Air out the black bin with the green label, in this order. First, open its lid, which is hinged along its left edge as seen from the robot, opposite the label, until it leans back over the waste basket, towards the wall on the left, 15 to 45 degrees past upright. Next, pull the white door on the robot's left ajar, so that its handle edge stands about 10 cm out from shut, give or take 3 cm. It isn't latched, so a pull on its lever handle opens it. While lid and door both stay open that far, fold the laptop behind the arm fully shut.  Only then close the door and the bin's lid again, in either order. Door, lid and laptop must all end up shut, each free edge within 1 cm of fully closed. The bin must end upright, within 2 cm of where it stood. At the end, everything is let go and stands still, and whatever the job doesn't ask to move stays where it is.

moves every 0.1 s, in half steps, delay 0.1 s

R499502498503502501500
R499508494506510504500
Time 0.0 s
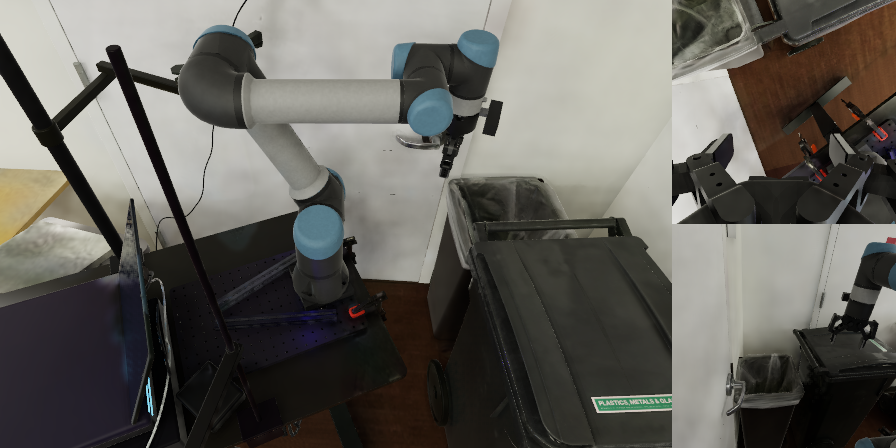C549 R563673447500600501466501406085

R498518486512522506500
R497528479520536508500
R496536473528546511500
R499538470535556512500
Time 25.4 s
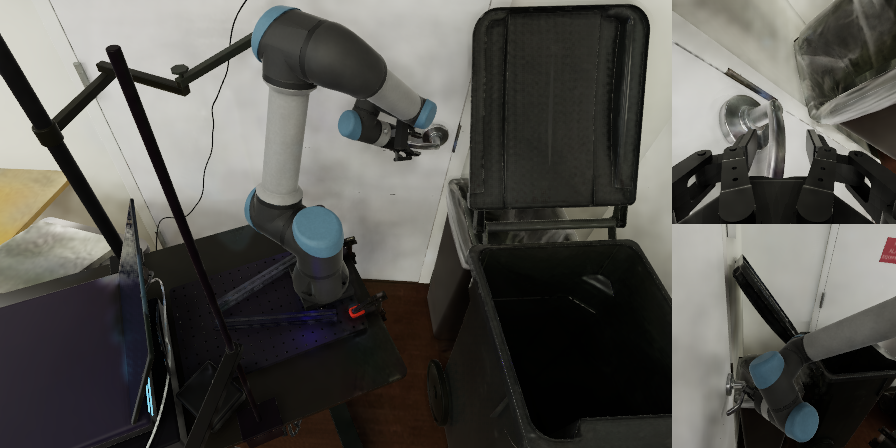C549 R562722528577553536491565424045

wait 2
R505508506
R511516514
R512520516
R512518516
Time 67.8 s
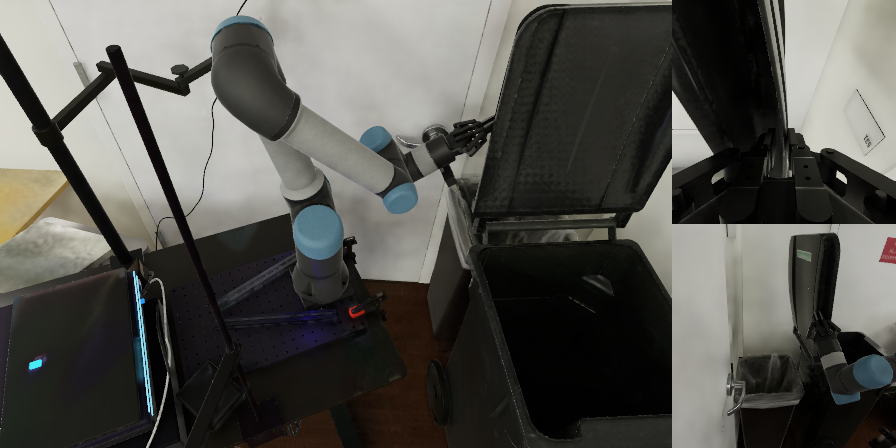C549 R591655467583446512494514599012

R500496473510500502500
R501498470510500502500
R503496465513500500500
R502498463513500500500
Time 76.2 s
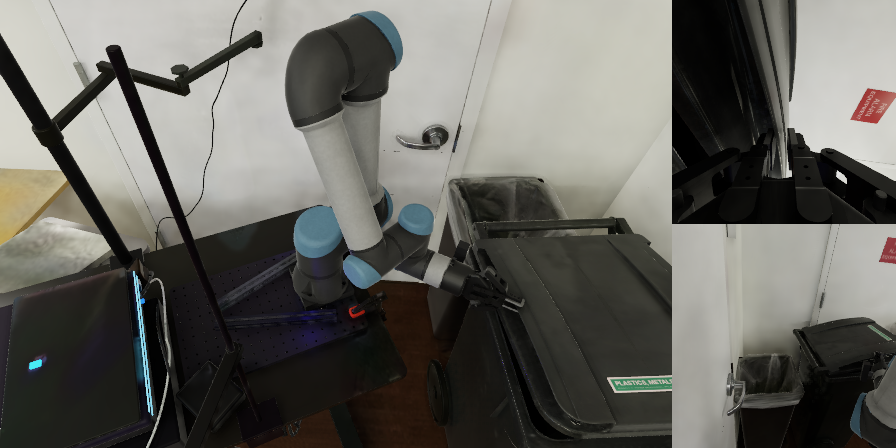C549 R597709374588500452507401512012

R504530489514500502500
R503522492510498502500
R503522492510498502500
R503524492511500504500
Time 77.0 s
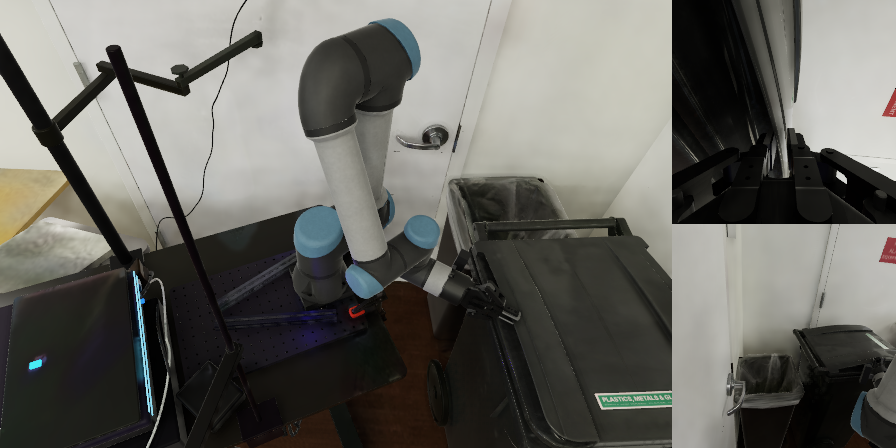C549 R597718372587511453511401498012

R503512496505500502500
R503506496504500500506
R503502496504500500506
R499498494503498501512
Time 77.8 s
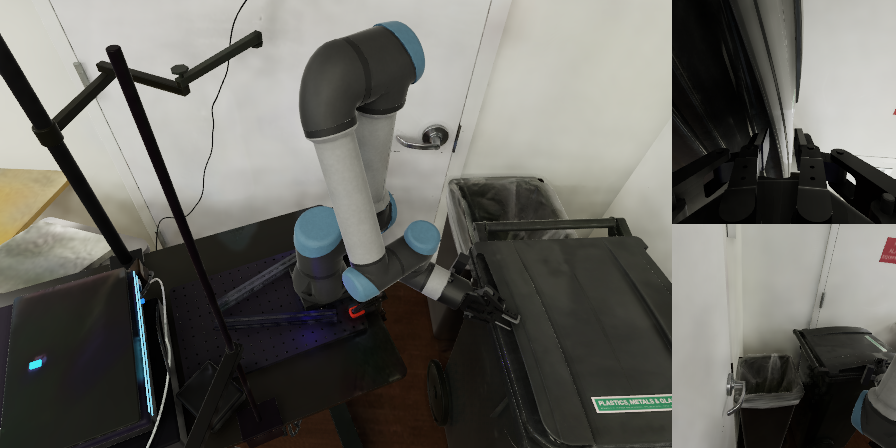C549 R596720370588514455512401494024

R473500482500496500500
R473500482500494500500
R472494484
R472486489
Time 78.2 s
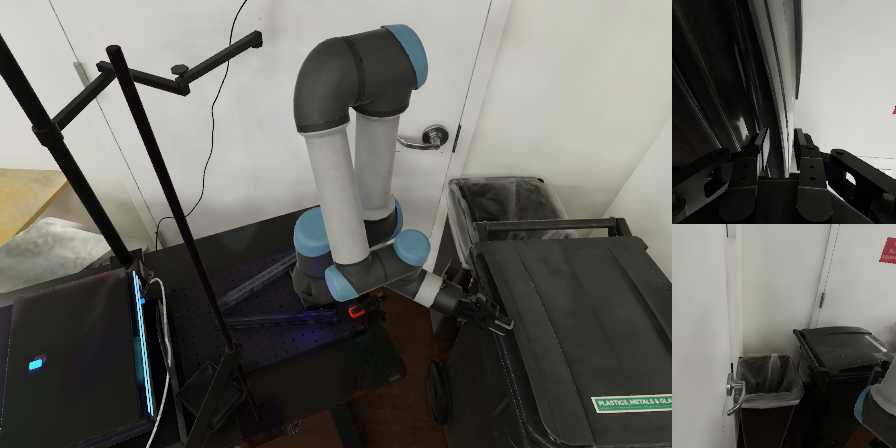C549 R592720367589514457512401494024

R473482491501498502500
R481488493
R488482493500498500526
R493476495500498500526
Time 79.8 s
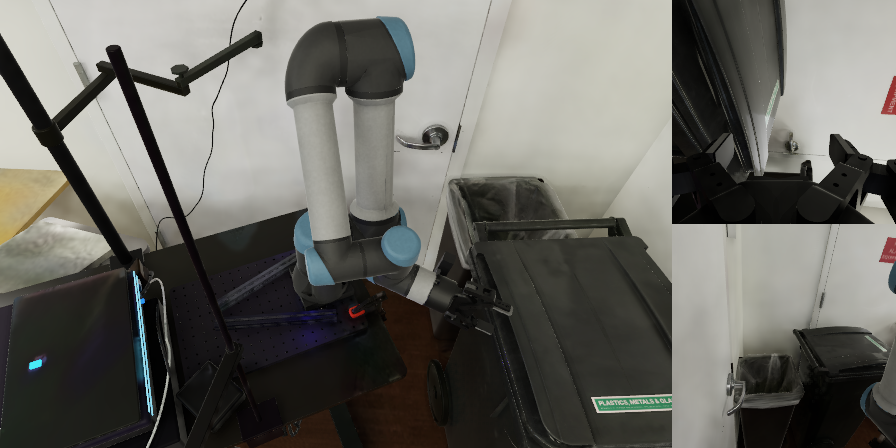C549 R586706362591514461513401494085

hold
hold
hold
hold
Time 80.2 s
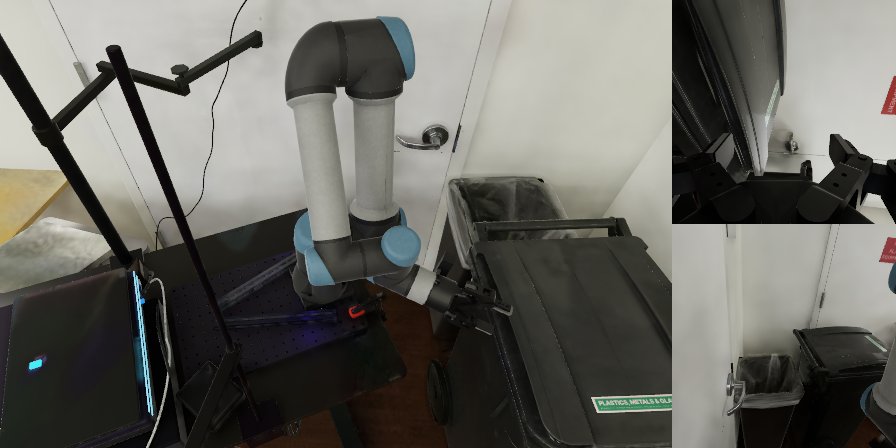C549 R586706362591514461513401494085

hold
hold
hold
hold
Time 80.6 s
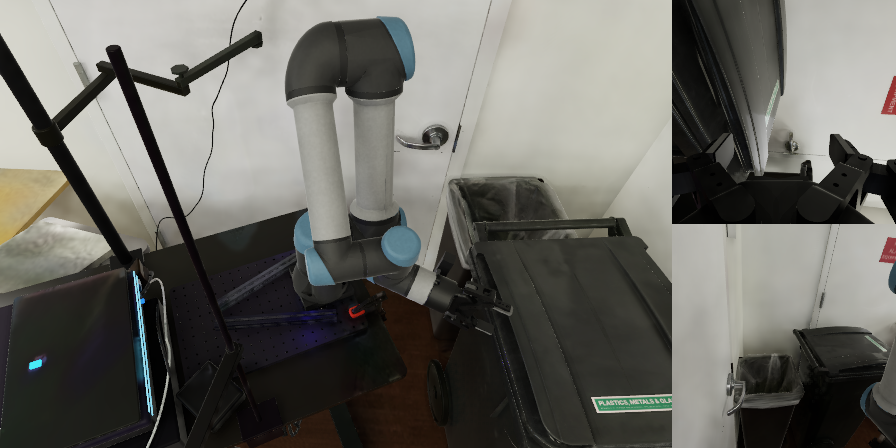C549 R586706362591514461513401494085

hold
hold
hold
hold
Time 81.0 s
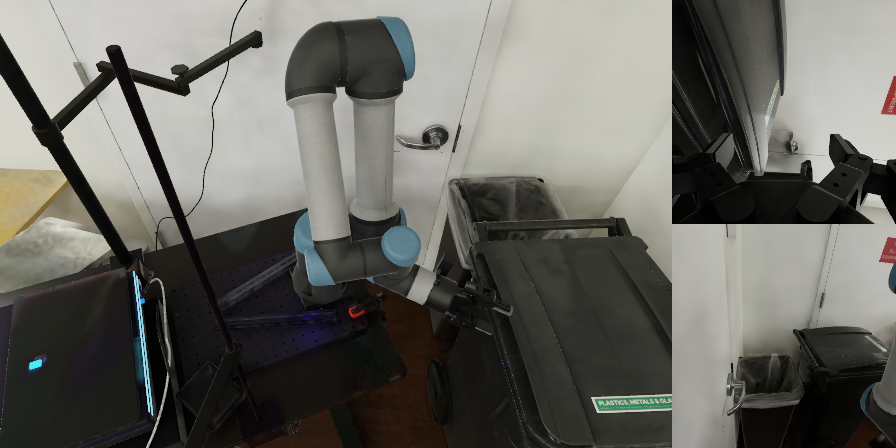C549 R586706362591514461513401494085

done
